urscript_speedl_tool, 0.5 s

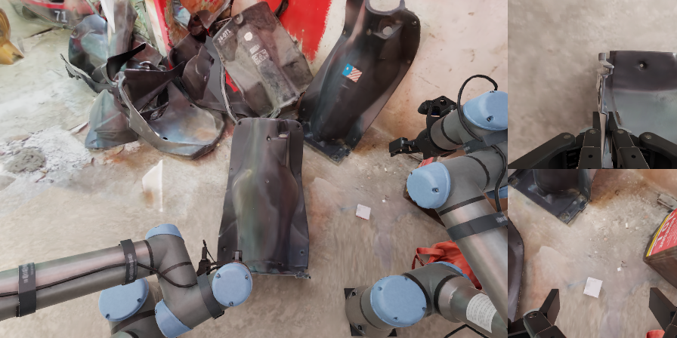R 461 632 492, 4 93 38, 100 -1 -9, 87. L -26 858 216, -1 95 31, -1 -31 95, 8. Camera 980, 2 82 57, 100 -3 0

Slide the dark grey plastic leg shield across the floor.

speedl(in_tool([-0.028, -0.003, 0.050, -0.01, -0.09, 0.06]), a=5) # right
rq_move(1) # right
speedl(in_tool([-0.008, -0.051, -0.018, 0.00, 0.01, -0.04]), a=5) # left
rq_move(254) # left
